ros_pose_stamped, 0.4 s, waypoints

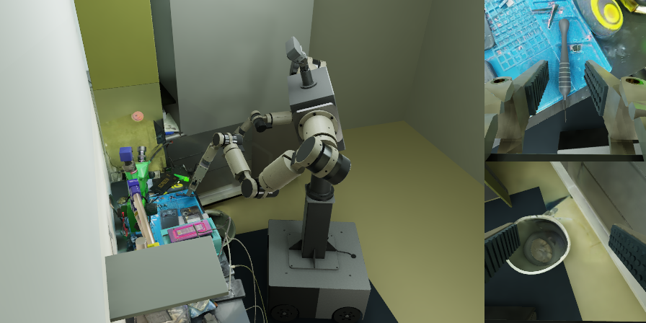R 528 -424 -141, 59 0 -81, 0 -100 -1, 76. L 625 158 35, 44 -4 -90, -10 -100 0, 35. Base. Camera 315 1701 1257, 4 -82 -56, -100 -5 0
right_pose: {position: {x: 0.5283, y: -0.4238, z: -0.1412}, orientation: {x: -0.951, y: 0.003, z: -0.310, w: 0.003}}
right_gripper: {position: 0.0756}
left_pose: {position: {x: 0.6249, y: 0.1579, z: 0.0350}, orientation: {x: 0.973, y: -0.047, z: 0.226, w: 0.009}}
left_gripper: {position: 0.0348}
base: {forward: 0.0000, left: 0.0000, turn_left: 0.000}

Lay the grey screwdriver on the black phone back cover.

right_pose: {position: {x: 0.5281, y: -0.4240, z: -0.1412}, orientation: {x: -0.951, y: 0.003, z: -0.309, w: 0.003}}
left_pose: {position: {x: 0.6248, y: 0.1583, z: 0.0218}, orientation: {x: 0.973, y: -0.047, z: 0.226, w: 0.010}}
left_gripper: {position: 0.0337}
base: {forward: 0.0000, left: -0.0001, turn_left: 0.000}
